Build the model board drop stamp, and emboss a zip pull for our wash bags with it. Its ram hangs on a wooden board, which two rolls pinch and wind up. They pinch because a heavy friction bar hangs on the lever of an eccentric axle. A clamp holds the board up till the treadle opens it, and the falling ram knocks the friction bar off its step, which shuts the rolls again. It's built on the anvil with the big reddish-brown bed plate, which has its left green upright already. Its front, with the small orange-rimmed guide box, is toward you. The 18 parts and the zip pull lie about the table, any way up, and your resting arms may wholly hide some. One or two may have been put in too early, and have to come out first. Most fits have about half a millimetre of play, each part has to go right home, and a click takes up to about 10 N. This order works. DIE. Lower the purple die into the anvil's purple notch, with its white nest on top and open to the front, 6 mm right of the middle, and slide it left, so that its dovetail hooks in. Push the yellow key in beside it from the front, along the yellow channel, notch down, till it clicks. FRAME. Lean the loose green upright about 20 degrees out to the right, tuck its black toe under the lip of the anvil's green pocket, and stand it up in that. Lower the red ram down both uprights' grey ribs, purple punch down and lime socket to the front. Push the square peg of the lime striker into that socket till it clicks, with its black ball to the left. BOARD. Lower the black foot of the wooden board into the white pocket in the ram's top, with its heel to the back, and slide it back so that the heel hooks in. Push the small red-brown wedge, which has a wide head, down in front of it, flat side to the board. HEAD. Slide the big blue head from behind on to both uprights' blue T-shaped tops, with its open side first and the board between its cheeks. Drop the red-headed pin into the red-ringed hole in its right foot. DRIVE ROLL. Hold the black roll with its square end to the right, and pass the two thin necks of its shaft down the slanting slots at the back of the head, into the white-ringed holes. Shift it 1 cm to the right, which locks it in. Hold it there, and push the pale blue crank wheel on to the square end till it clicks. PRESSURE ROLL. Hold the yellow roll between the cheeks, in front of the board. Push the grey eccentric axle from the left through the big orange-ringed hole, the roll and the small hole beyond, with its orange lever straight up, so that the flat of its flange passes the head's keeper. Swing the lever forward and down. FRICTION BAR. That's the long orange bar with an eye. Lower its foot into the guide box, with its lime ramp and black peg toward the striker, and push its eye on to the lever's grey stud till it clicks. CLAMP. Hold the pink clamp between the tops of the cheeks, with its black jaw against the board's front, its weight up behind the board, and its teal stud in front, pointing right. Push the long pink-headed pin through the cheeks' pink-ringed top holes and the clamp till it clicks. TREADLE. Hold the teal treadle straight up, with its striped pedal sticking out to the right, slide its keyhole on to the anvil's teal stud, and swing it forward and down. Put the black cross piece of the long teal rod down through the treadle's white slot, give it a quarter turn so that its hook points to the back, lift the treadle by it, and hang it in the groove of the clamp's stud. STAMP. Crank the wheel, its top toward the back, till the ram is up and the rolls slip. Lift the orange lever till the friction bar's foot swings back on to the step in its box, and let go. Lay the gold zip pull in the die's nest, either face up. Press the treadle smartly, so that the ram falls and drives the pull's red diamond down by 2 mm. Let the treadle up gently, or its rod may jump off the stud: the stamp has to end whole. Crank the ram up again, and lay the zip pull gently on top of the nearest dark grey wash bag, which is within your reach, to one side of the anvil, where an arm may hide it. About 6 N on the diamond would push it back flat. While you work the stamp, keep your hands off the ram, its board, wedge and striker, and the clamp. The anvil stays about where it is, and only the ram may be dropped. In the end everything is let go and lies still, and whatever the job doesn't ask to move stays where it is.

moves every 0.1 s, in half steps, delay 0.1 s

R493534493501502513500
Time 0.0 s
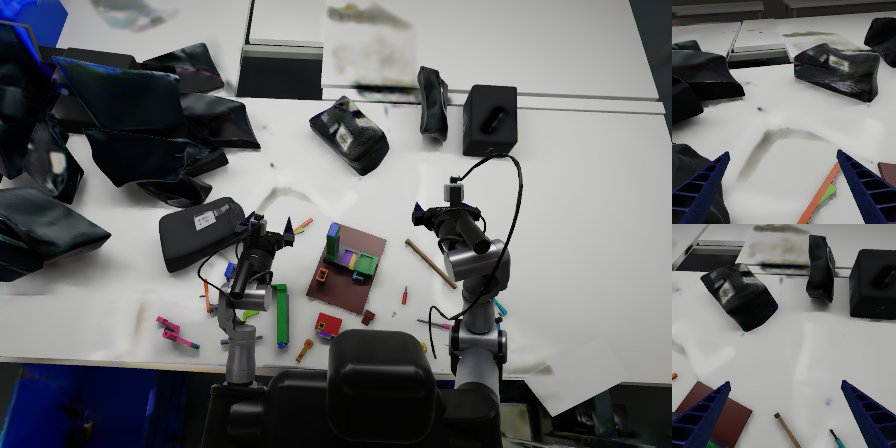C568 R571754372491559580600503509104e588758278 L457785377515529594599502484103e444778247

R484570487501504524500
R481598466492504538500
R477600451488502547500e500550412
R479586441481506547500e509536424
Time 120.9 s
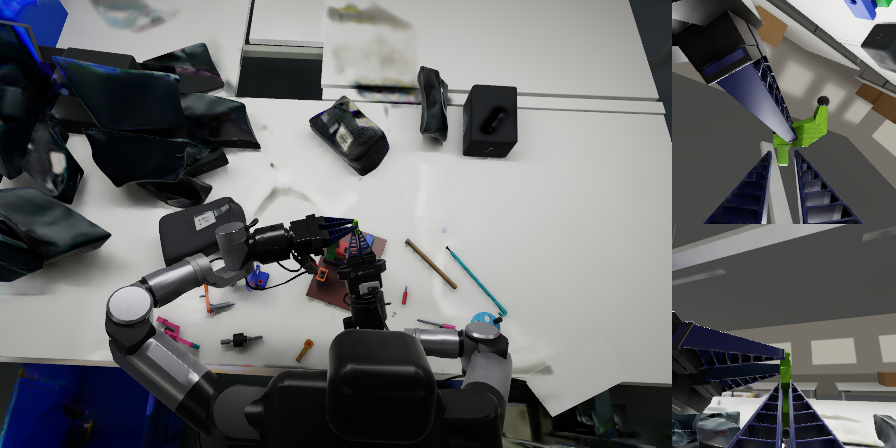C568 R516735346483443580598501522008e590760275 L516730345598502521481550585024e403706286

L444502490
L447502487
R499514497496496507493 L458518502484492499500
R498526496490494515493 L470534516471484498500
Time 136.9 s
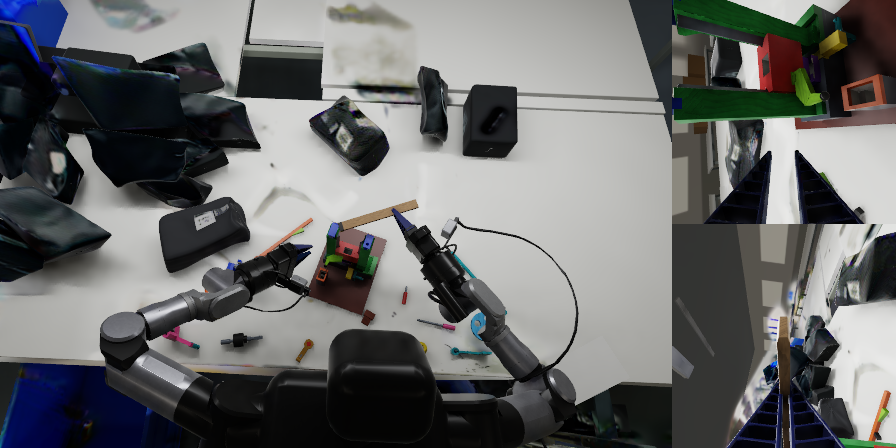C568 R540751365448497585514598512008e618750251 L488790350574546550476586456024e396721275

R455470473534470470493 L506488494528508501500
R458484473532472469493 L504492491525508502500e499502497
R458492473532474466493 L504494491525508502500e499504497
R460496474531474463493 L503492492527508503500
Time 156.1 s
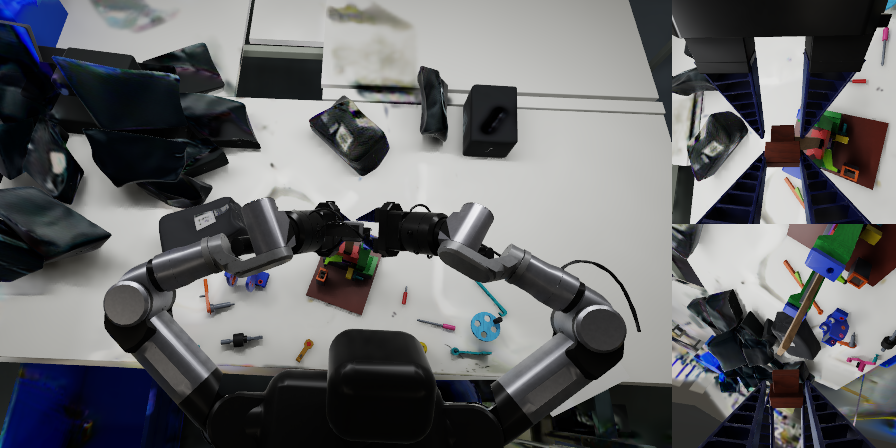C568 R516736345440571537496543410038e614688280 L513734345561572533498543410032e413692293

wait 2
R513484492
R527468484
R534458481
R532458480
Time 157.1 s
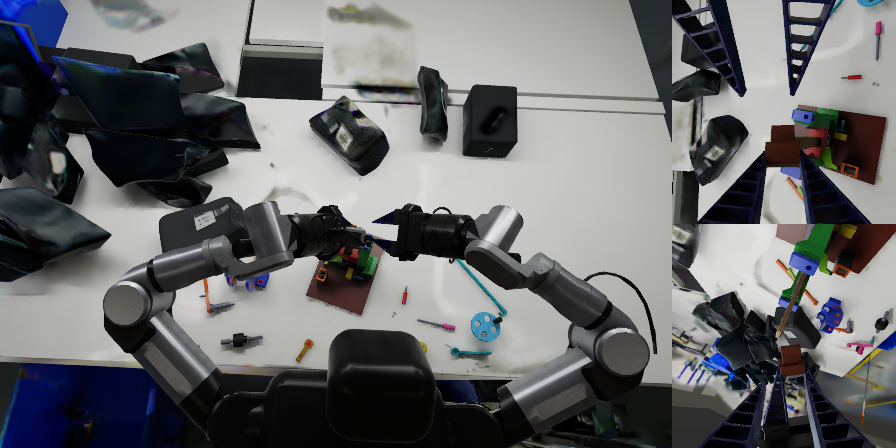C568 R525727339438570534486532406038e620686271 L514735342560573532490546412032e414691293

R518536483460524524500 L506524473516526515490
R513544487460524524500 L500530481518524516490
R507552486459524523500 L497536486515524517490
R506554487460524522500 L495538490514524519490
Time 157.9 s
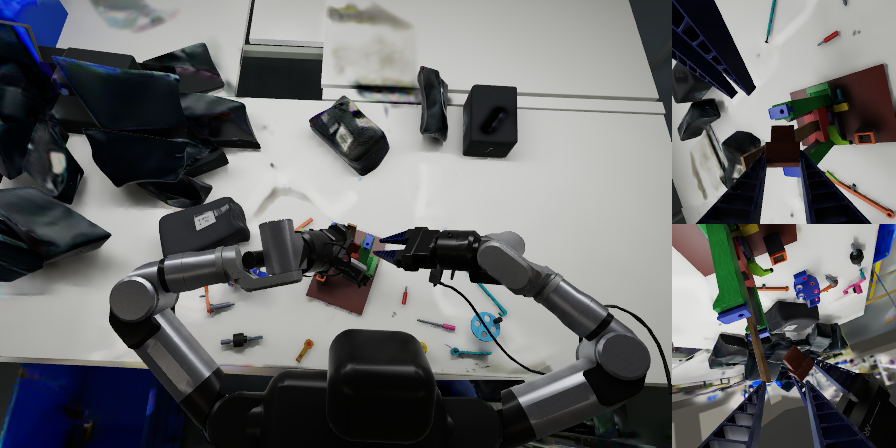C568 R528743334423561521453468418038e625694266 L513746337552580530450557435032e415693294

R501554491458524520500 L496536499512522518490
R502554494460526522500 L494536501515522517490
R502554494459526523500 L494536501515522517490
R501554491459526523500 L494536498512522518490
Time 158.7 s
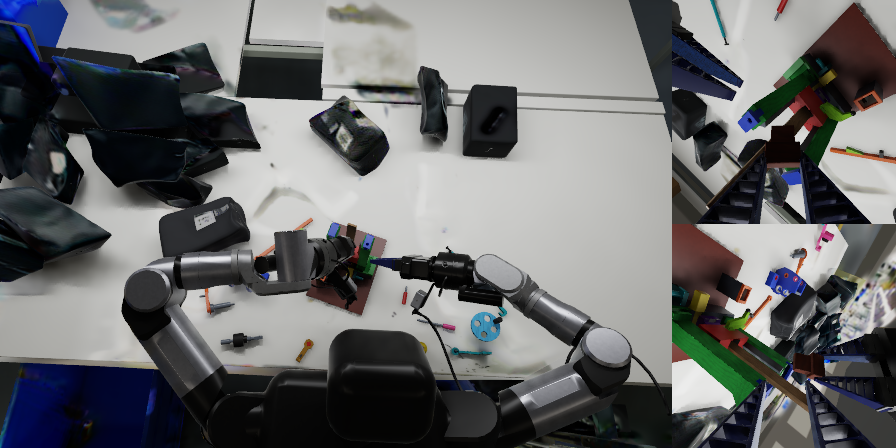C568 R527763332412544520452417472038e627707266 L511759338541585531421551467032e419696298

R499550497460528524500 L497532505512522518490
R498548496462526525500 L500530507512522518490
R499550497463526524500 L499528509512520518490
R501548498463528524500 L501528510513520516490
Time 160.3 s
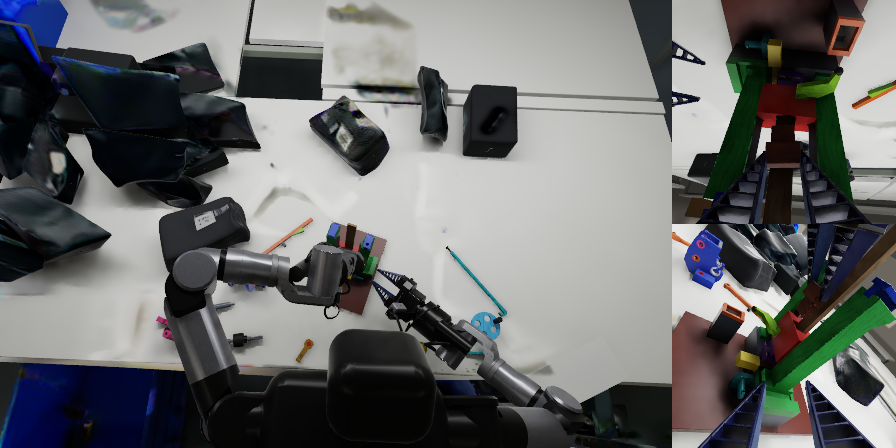C568 R532795332426515566544438565038e620751237 L513780344520588544404508528032e434702306

R514514500483518515500 L503506507507510507490
R510510499489512510500 L503506502506508506490
R504502501497506505500 L503502502
hold
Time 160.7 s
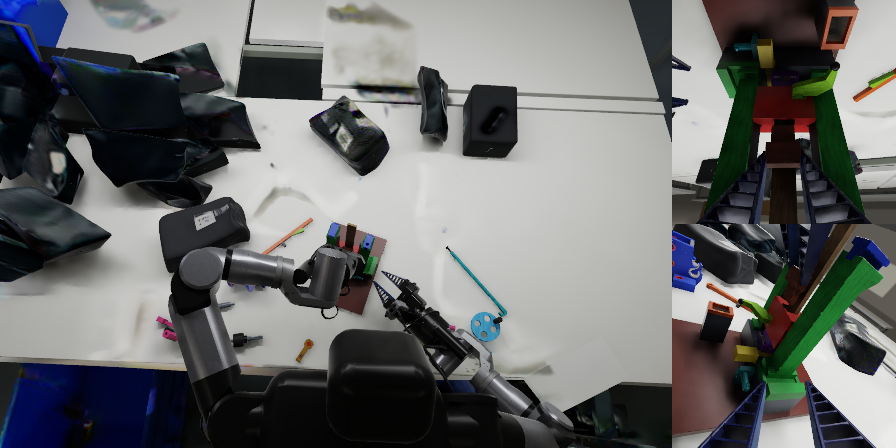C568 R535798332433515572558450564038e616756230 L513782345519587546406502534032e436703307

hold
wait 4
L499502504495500490490
L500504507493502478490
L493508510490500475490
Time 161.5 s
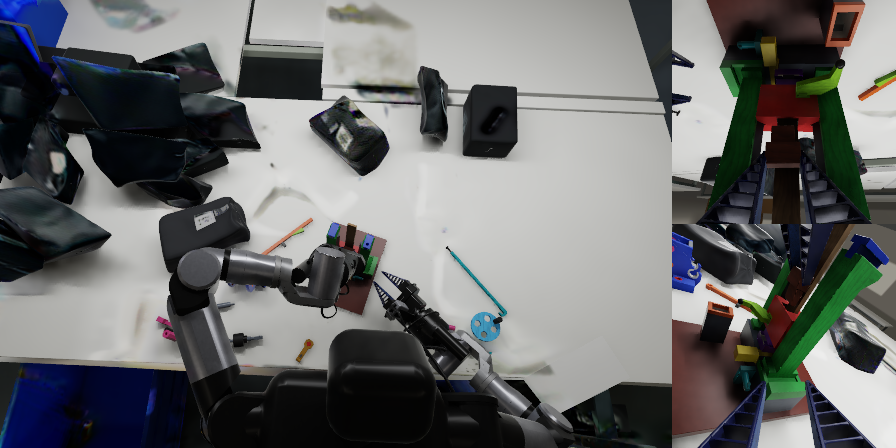C568 R535798332433515573558450564038e616756229 L514782346523586545407507535032e434704306

L496508507490500475490
L498506503494500484490
L496508502497498493490
L500508500
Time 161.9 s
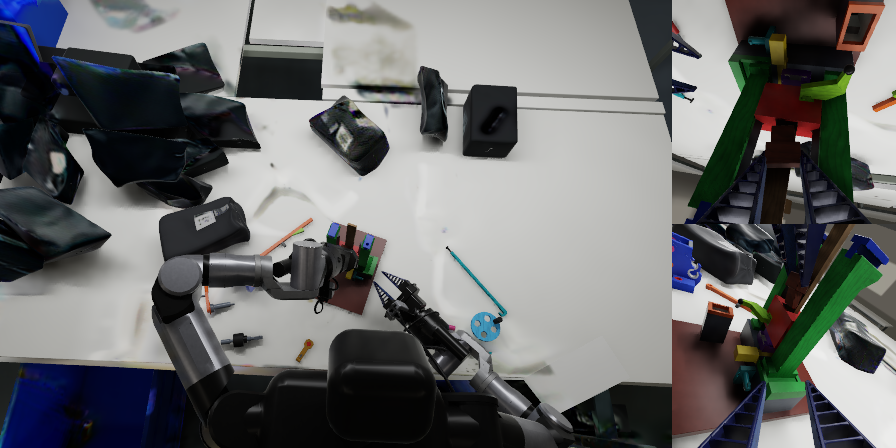C568 R535798332433515573558450564038e616756229 L513783347535584541409521535032e425706303

L499508502
L497504501
L497502501
L496502502
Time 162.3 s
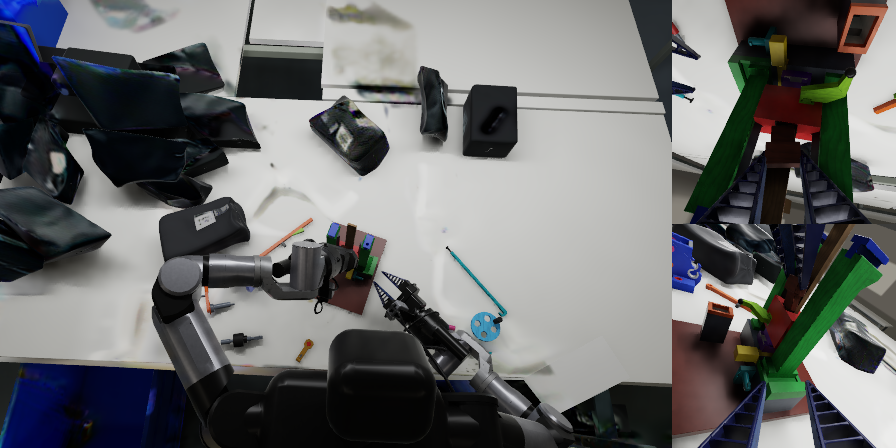C568 R535798332433515573558450564038e616756229 L513784347535584541409521535032e425707303

L493502503
L497502501504500512490
L501504498506500523490
L507502497510500525490
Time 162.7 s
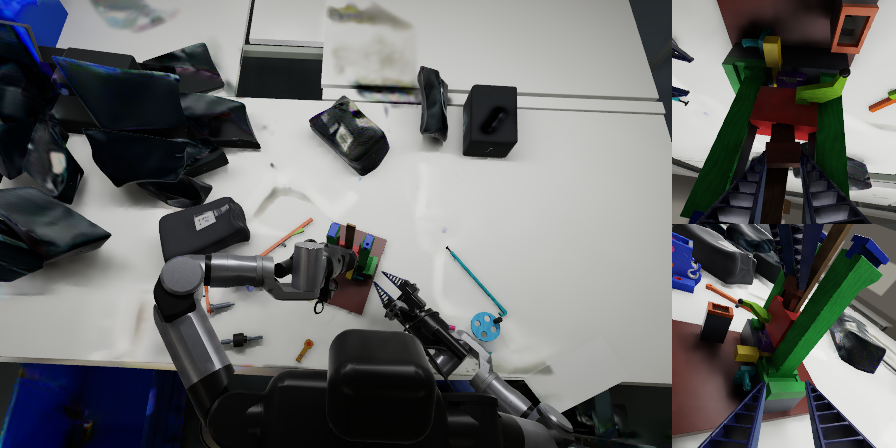C568 R535798332433515573558450564038e616756229 L512785347531585542408516535032e427707304

L506504499510498525490
L506508499506500516490
L504510501
L499508502
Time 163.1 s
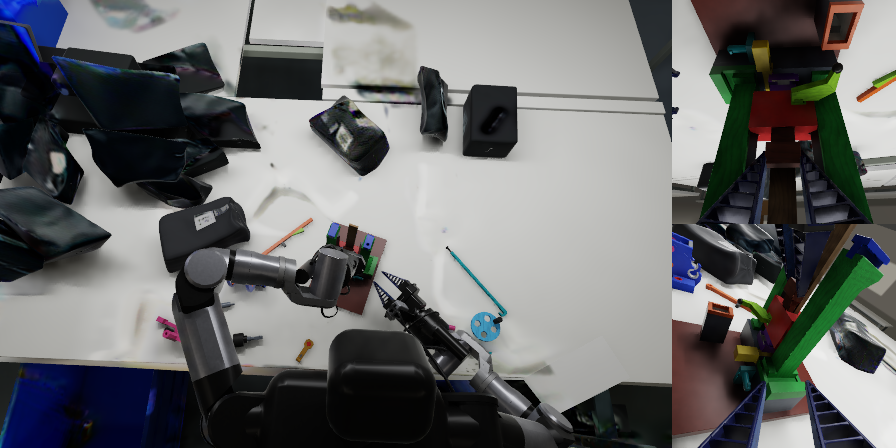C568 R535798332433515573558450564038e616756229 L514786347519586547407501536032e437706307

L498504499
hold
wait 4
L500506500
L500512500
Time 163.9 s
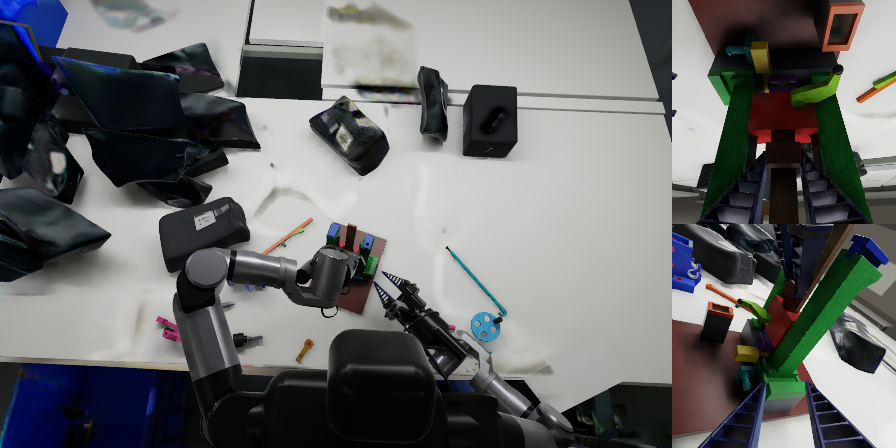C568 R535798332433515573558450564038e616756229 L514787347519586547407501536032e437706307

L499514502
L502516501
L502514501
L500514500
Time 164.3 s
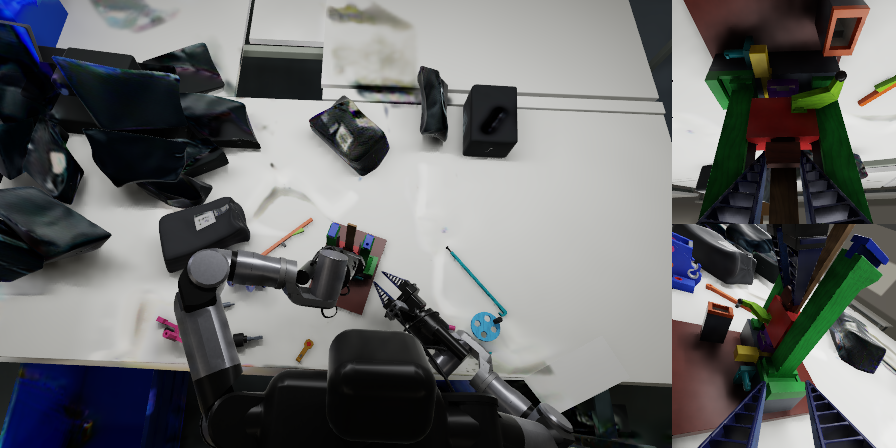C568 R535798332433515573558450564038e616756229 L514789347519586547407501536032e437707307

L499508502
L500504500
L500504500
L500504500
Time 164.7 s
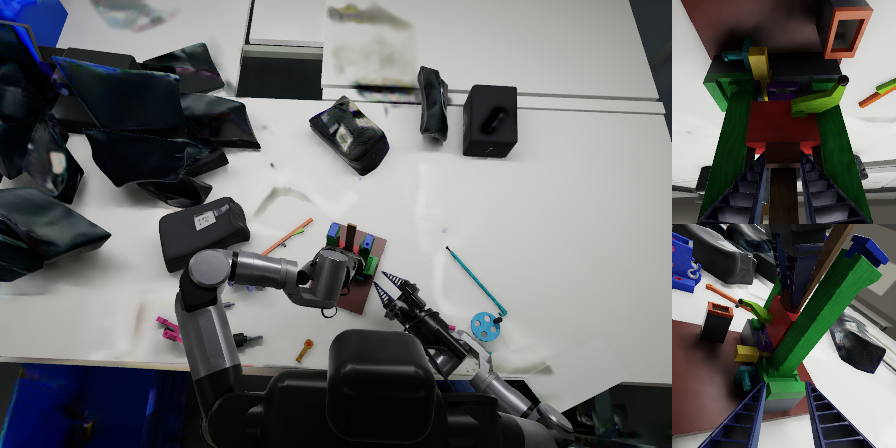C568 R535798332433515573558450564038e616756229 L514790348519586547407501536032e437708307

L500504500
L499504497
L499504497
L499504497
L499504497500500500514
L498504499500500500512
L498504499499500502510
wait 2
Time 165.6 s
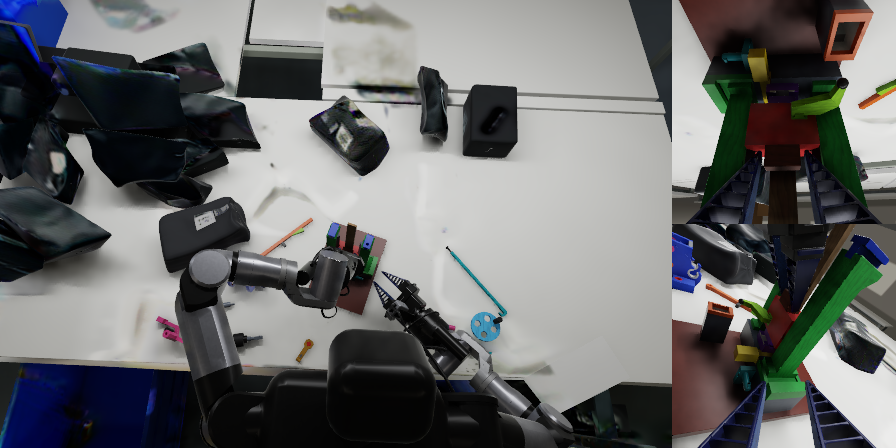C568 R535798332433515573558450564038e616756229 L514791347519586547406501535042e437708307

hold
L497482491
L493466481
L494454477
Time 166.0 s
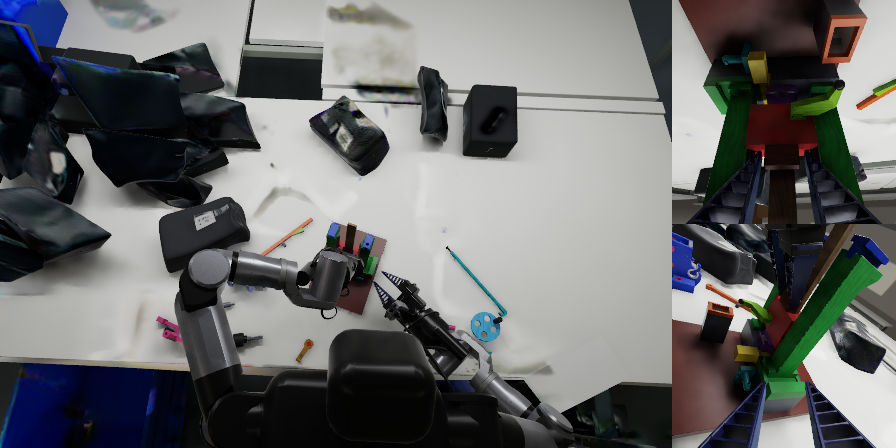C568 R535798332433515573558450564038e616756229 L513789346518586547406500535042e437707307

L494454477
L481474481494488494500
L469492485488476490500
L454504487484464487500
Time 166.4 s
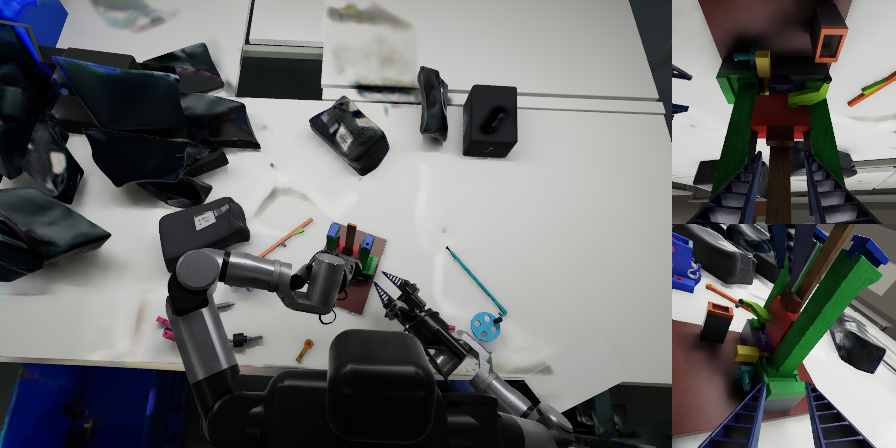C568 R535798332433515573558450564038e616756229 L510782342517587546405504530042e433703306

L447506487482456484500
L447506487482454484500
L447506489484454485500
L450508489484454485500
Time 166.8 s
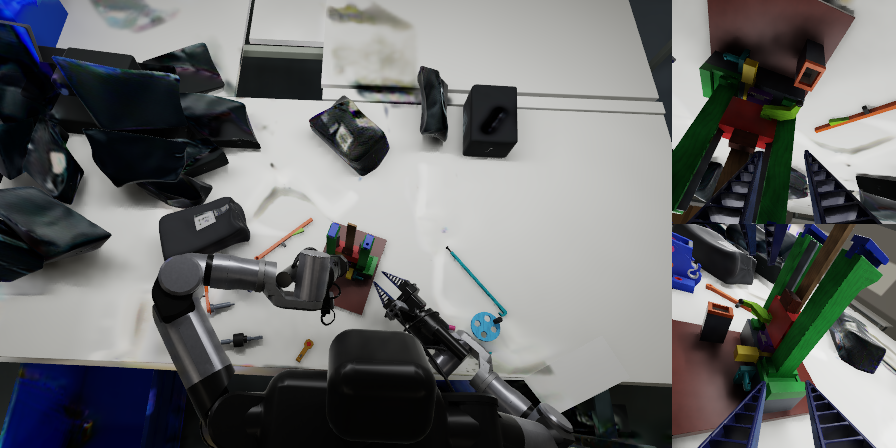C568 R535798332433515573558450564038e616756229 L499784340514591540401516497042e426704303

L447512489484452485500
L449512493487452484500
L451512494487452484500e470494480
L455512499487452484540e473492483
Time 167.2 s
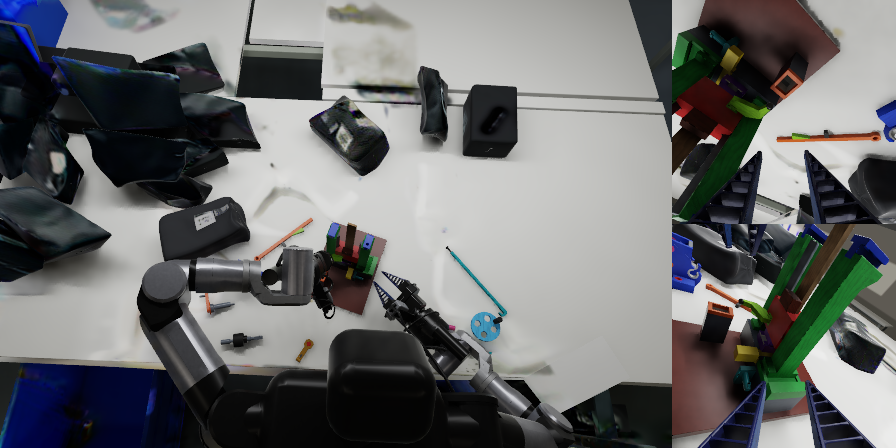C568 R535798332433515573558450564038e616756229 L489786339512593534411525461042e419704299

L455512504488450485540
L455510507491450485536
L456510505491450485517
L457510503491450485507
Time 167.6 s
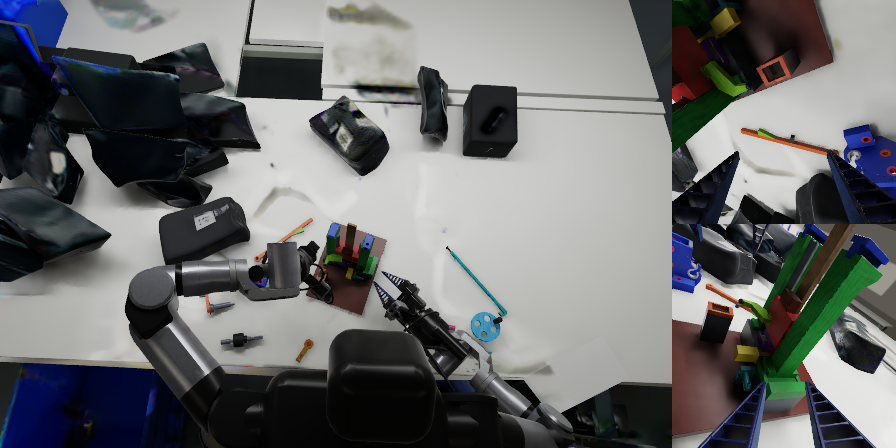C568 R535798332433515573558450564038e616756229 L479788339510595531434530431088e414704296

L457510503492450483500
L456508502494450484500
L456508502493450486500
L458508502491450485500
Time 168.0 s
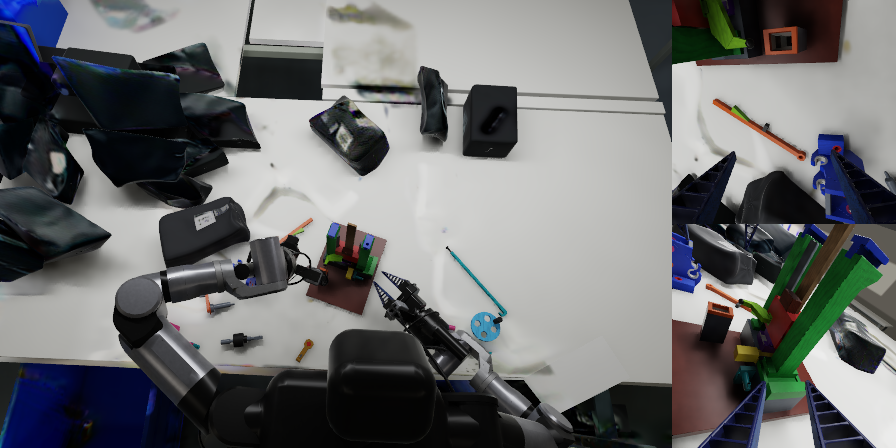C568 R535798332433515573558450564038e616756229 L470790340510595529468531411092e408704291

L457508500493450486500
L455508499493450486500
L458506499493450486500
L455506499494448487500
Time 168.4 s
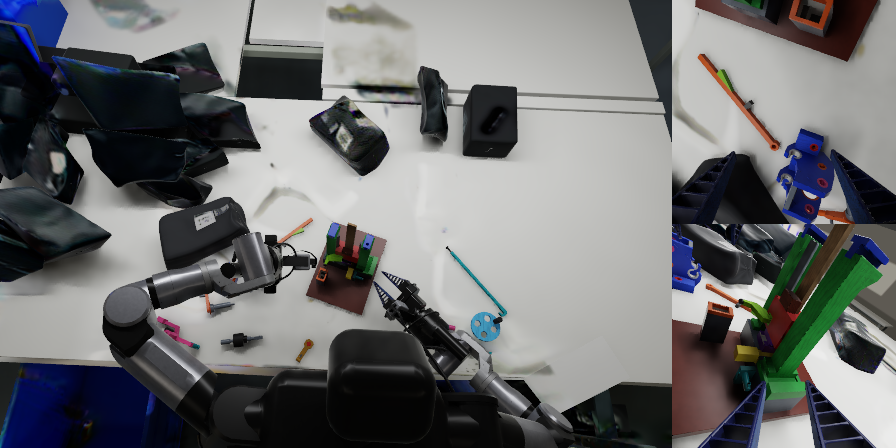C568 R535798332433515573558450564038e616756229 L461792340510596527505527404092e404704287

L456506498495448485500
L457506496494450487500
L457504496494450487500
L457502496494450487500
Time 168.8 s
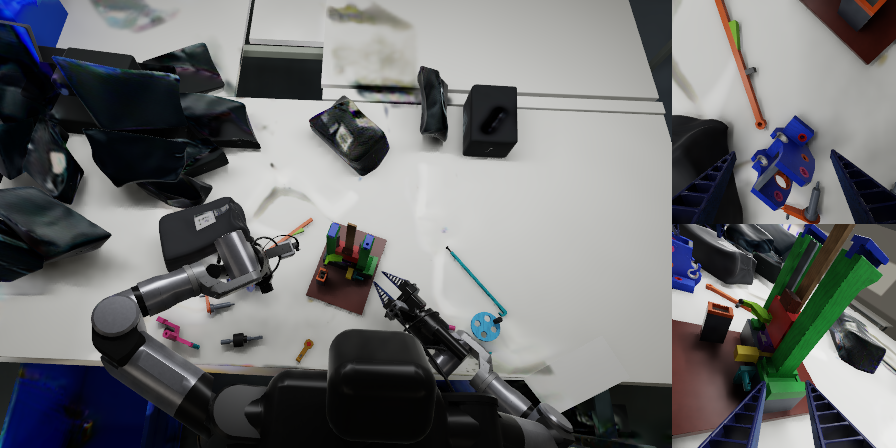C568 R535798332433515573558450564038e616756229 L452793339509596527543521412092e400703282

L456504495494448487500
L458502494494448487500
L457502493496448488500
L456502495496450488500
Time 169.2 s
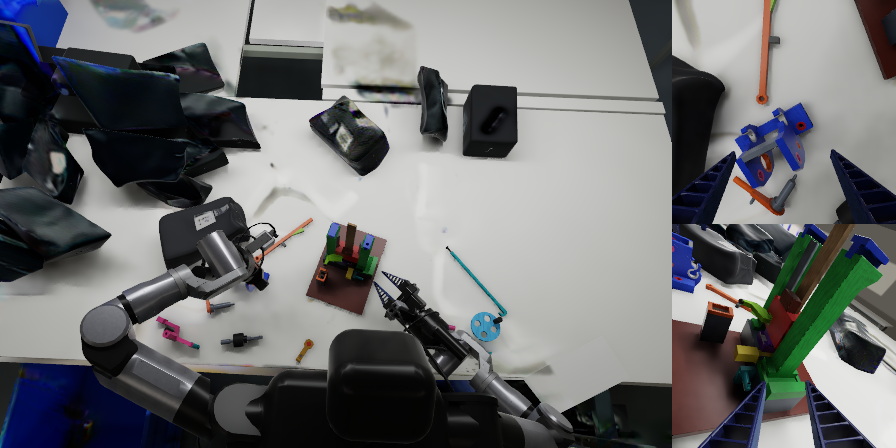C568 R535798332433515573558450564038e616756229 L443794338508596526574512434092e397702277

L458502492496450488500
L464506493495454490500
L469510492497462491500e489506483
L477510495497472493500e492508487
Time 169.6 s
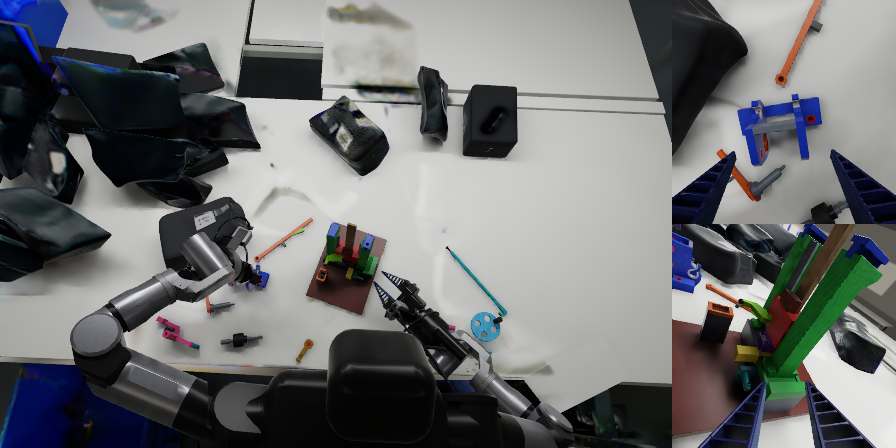C568 R535798332433515573558450564038e616756229 L435795336507596526593503463092e395700273

L483510496498482496500
L494504501499492497500
hold
hold
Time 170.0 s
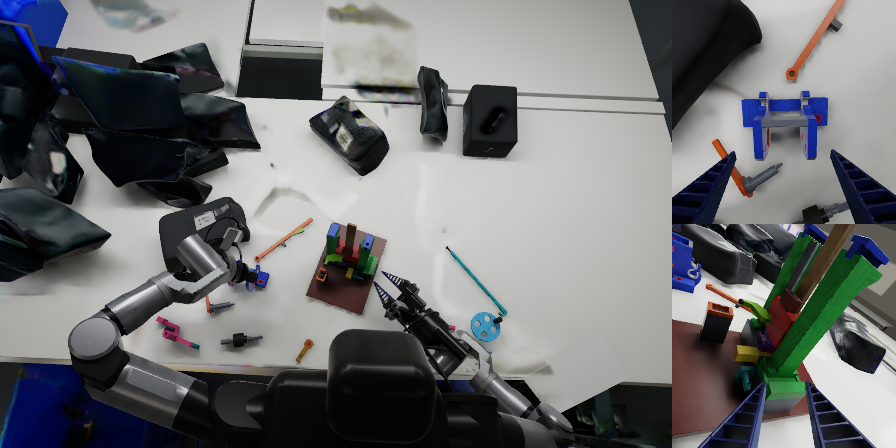C568 R535798332433515573558450564038e616756229 L432796335507597525596500473092e394701271

hold
L502506504
L507514507
L508536510
L505550510
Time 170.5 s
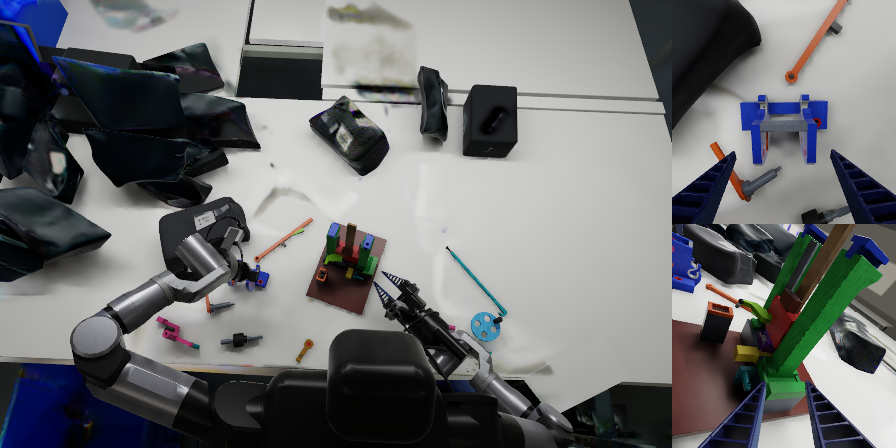C568 R535798332433515573558450564038e616756229 L433798336507596526596500473092e394703272

L503544507
L502534508
L500530507
L501528506
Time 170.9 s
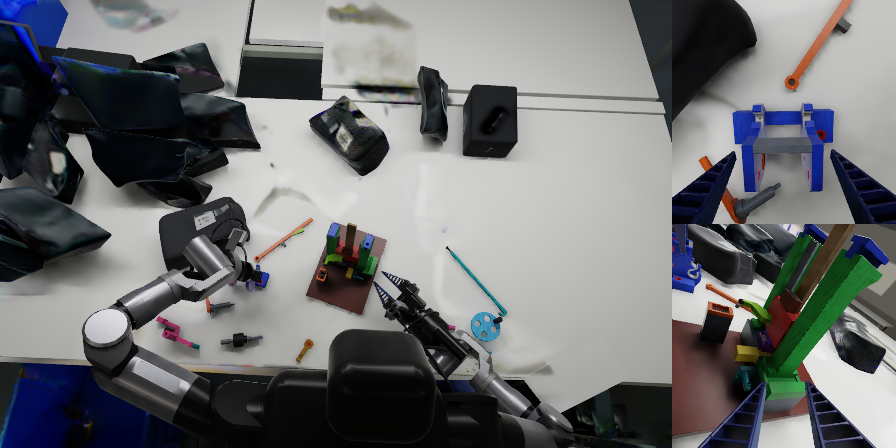C568 R535798332433515573558450564038e616756229 L434806338507596526596500473092e395707276

L502522504
L502518504
L501516503
L499512502
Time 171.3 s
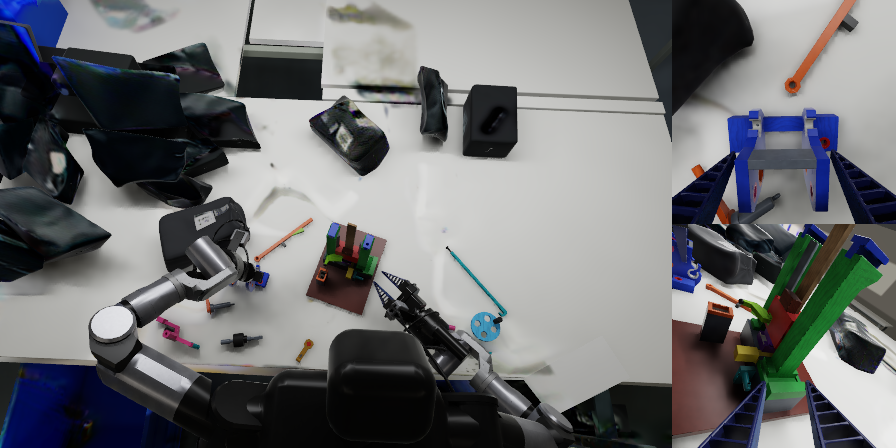C568 R535798332433515573558450564038e616756229 L434810339507596525596500473092e396710277

L499512502
L501514503
L503514502
L502508501498500499460
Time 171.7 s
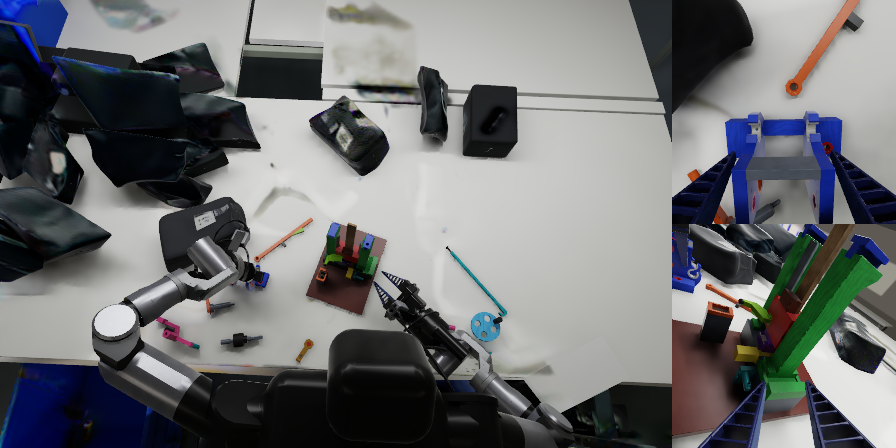C568 R535798332433515573558450564038e616756229 L434812340507596525596500473092e397711278

L500504500500500500460
L500502500500500500460
L501502498500502500460
L501502498500502500460
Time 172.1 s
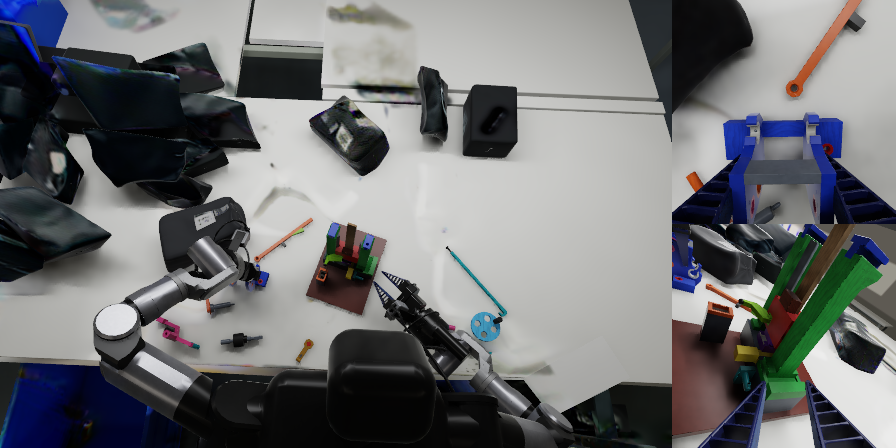C568 R535798332433515573558450564038e616756229 L434813340507596525596500473070e397712278

L501502498500500500460
hold
hold
hold
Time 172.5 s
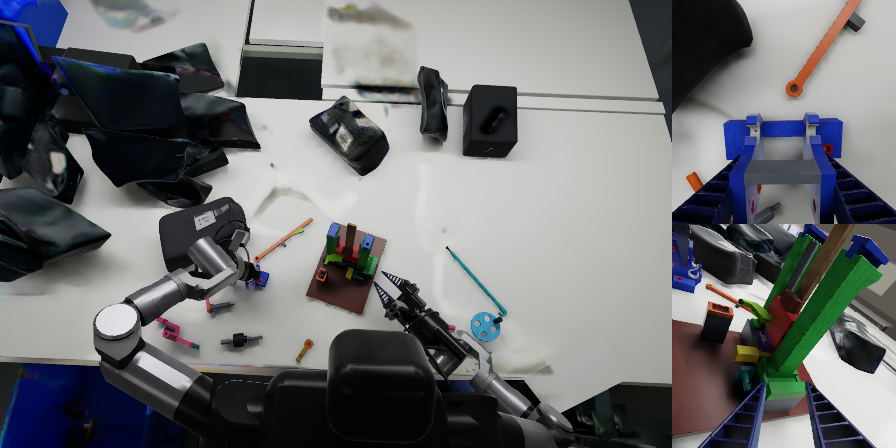C568 R535798332433515573558450564038e616756229 L434813340507596526596500473070e397712278

hold
L501488498
L499474497
R501496498504502498500 L514446512499502494490
R501490498508502495500 L533424531498504489490
R501486498512504496500 L557422556501502484490
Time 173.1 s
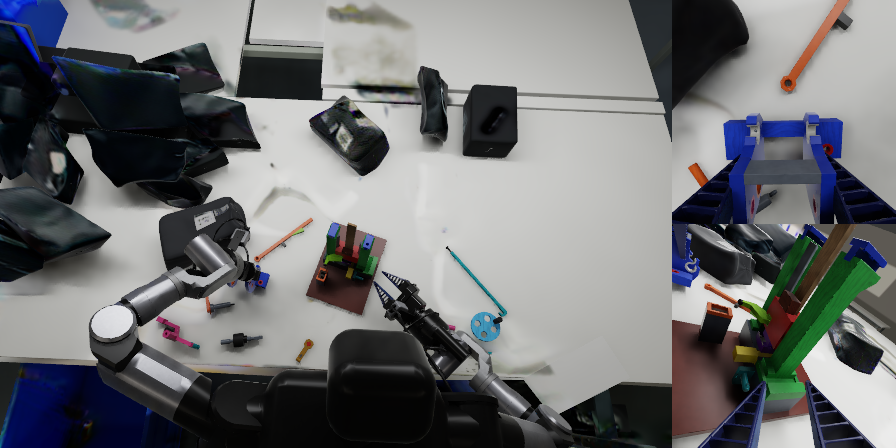C568 R535798332434514573558449563038e615757228 L436807340510597523596497472070e397710278

R503482499515504495500 L572432569502502482490
R504482498513506494500 L578440567502502482490
R506482499513506494500 L570442565503500485490
R505480496513506494500 L571440567505500489490
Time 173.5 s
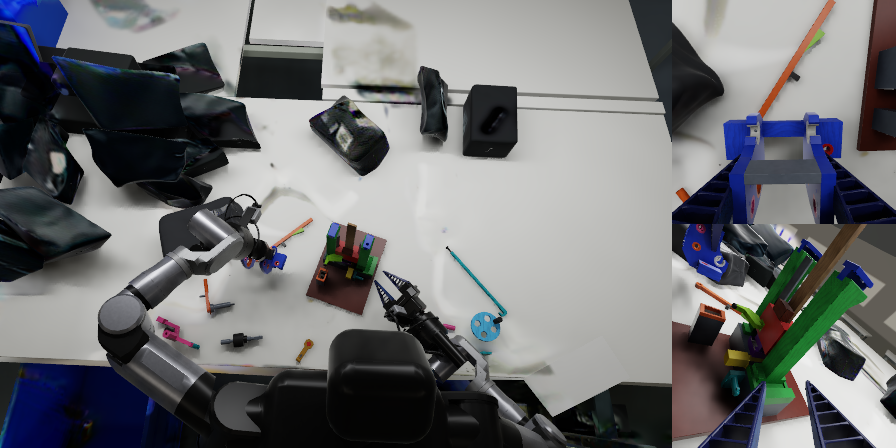C568 R535794332436510577558441556038e611759223 L450795351521595522595485471070e402709285

R505480496514506493500 L573434574507500490490
R503478495515506491500 L580426578508500491490
R505476496515508491500 L582424580509498494490
R505474496514508493500 L585420579509498497490
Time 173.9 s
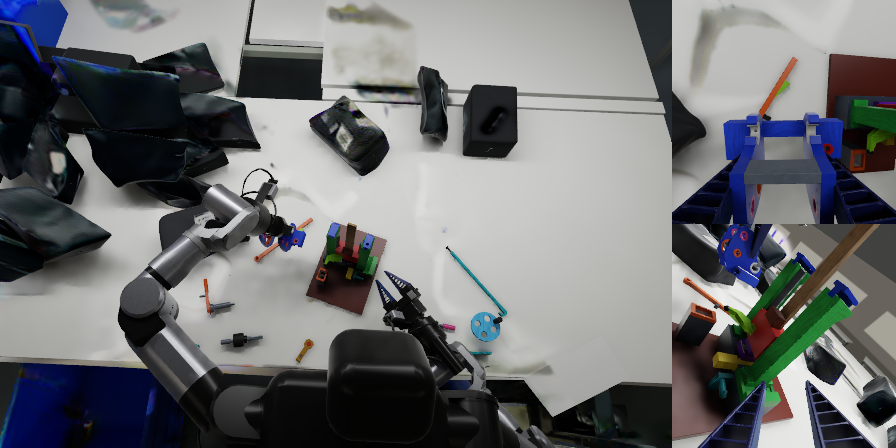C568 R536790331440505580556432546038e607761217 L465783365527593525594481471070e413709295

R506474494514508493500 L581420577513496499490
R506476494515508491500 L584416569512496500490
R506476494513508492500 L589416558512498500490
R505476496513508492500 L597420542511498502490
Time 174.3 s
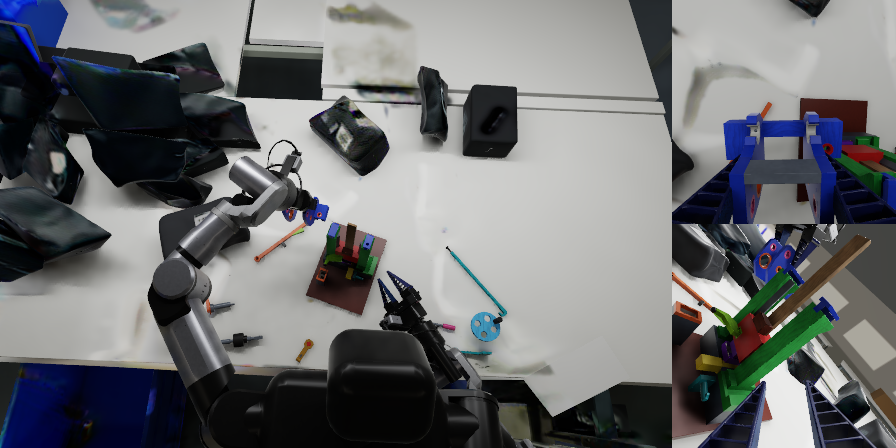C568 R537785330445500583554424536038e602762211 L482768379527591532594482471070e429705304

R505476496513508492500 L602426526508498503490
R506476494513508492500 L611446491503504507490
R507472493514510490500 L609464464498506513490
R507472493513510492500 L598478449496508517490e588458497
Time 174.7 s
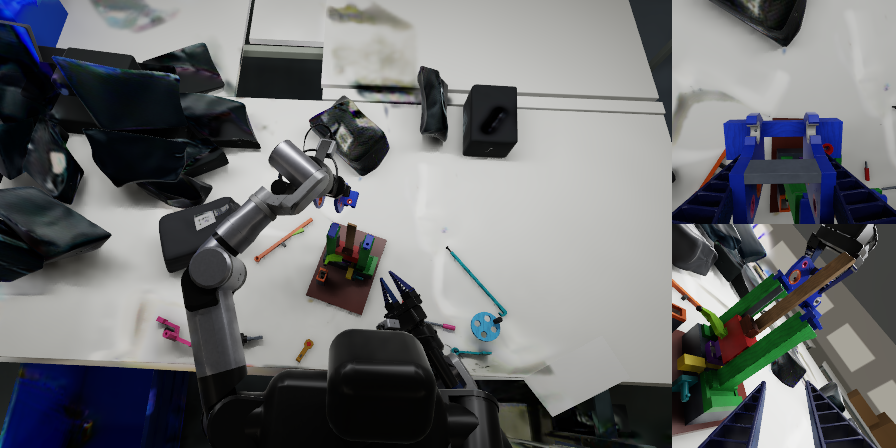C568 R538780329450495586551418525038e597763206 L504756380523591534595487470070e447699308

R506474494510508492500 L587480447497508515490e582456491
R507480497507506493500 L551492455495506516490
R504486498506506494500e469504482 L532506454491504513490
R502492497505504496500e472504484 L508510469492500512490
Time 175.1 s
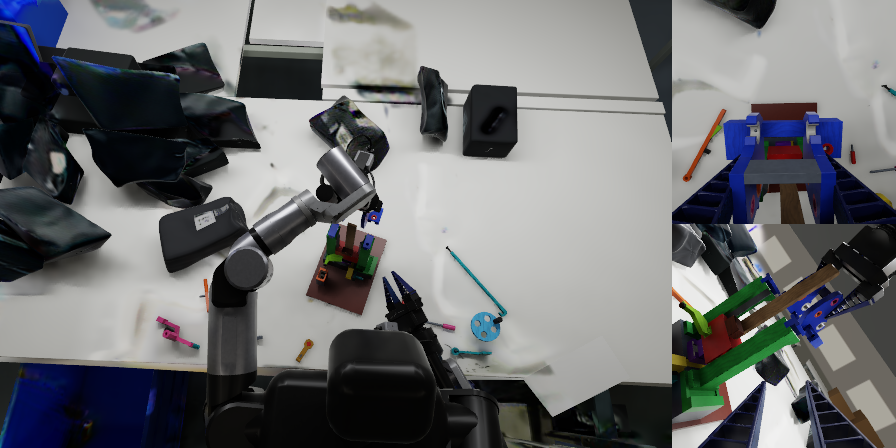C568 R539775328454492588547414517038e592764202 L519755369515595529594496466070e462693307

R503496499 L501510477495500508490
L495506485497500505490e509482494
R500498500501502498500 L498502489497502505490e507478493
L494496498
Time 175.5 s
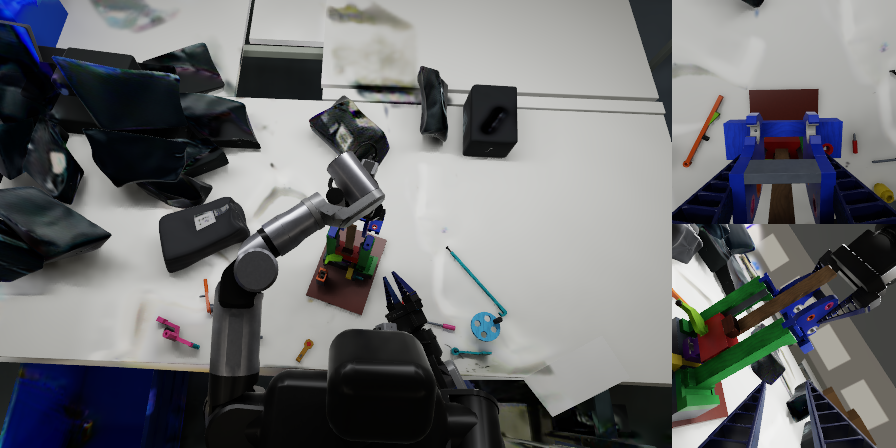C568 R539774327455491589547413514038e589764200 L519758365510596525594499466070e465692307

hold
L502496501
L502496501
L501496498
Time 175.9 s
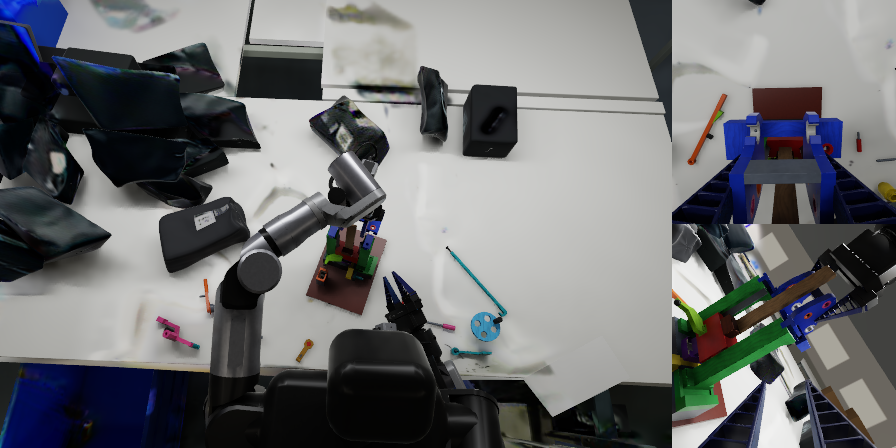C568 R539774327456491589547413514038e588764200 L518758365509597525594500466070e466691306

L501496498
hold
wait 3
L499500494
L498498489
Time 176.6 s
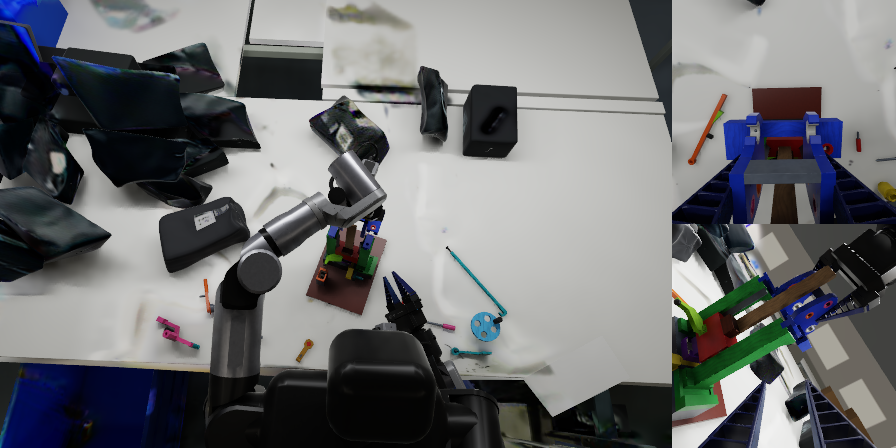C568 R539774327456491589546412514038e588764200 L518757364509597525594500466070e466691306

L498498489
L499498494
L499500497
L499500497e496484495
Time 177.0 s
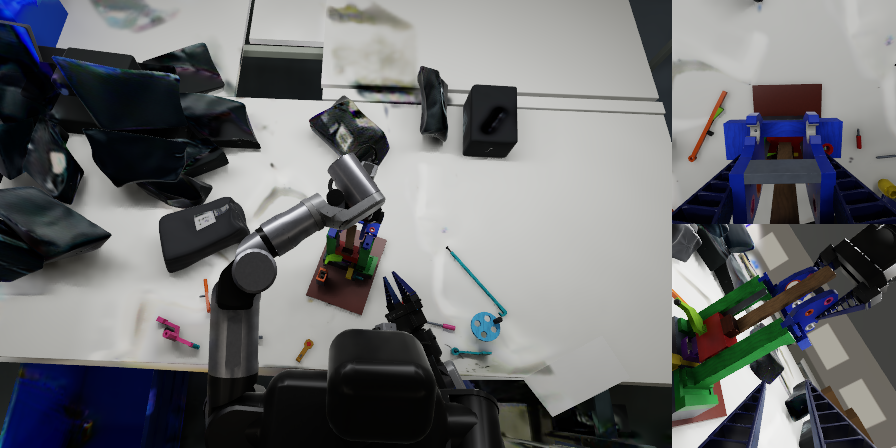C568 R539774327456491589546412514038e588764200 L518757363508597524594501465070e464690306

L501500496e496482495
L497500498
L499500494
L499500494
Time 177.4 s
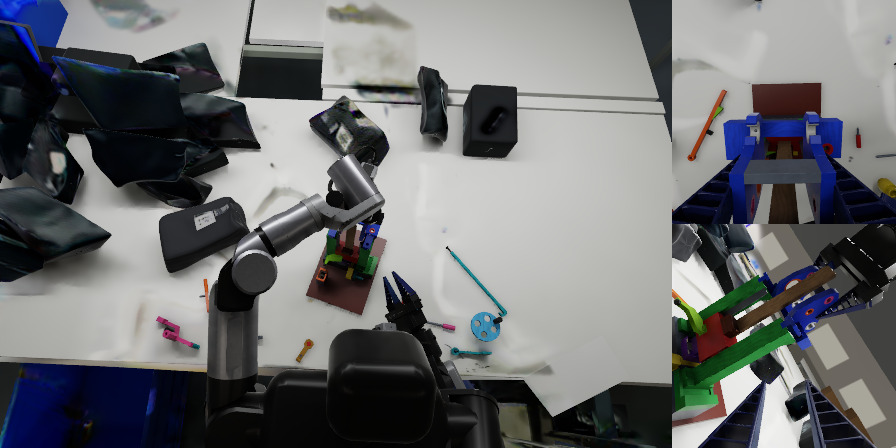C568 R539774327456491589546412514038e588764200 L518757362509597525594500465070e463688305

L499500494
L499500494
L497500493
L499500494
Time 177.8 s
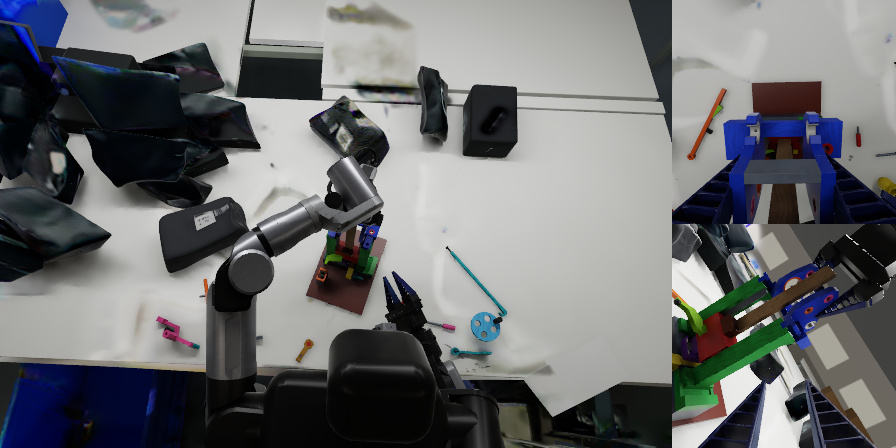C568 R539774327456491589546412514038e588764200 L517757361509596525594500465070e462687305

hold
hold
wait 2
L498500492
L495500485
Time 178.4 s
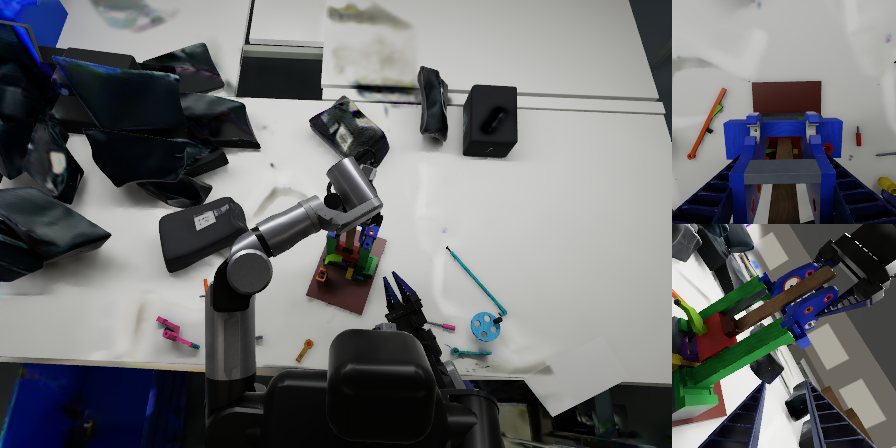C568 R539774327456491589546412514038e588764200 L517757361509596525594500466070e461687305

L493500481
L495500482
L494502480
L494502480
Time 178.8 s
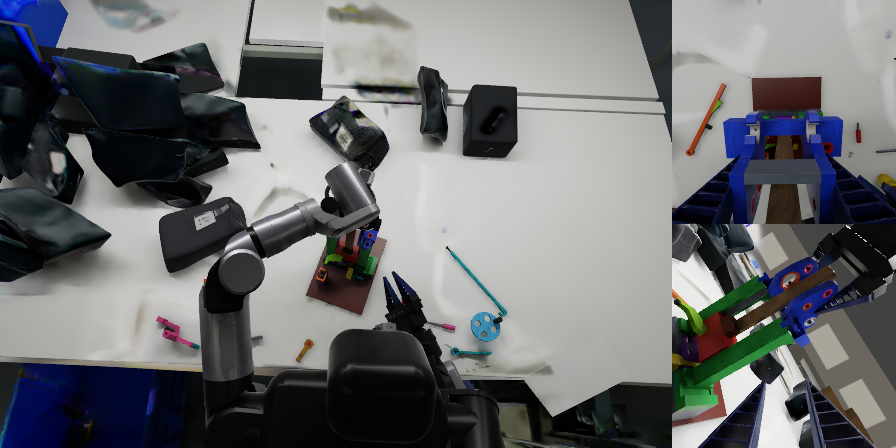C568 R539774327456491589546412514038e588764200 L516757358509596525594500466070e458686305

L495502482
L500500500500500500490
L500500500
hold
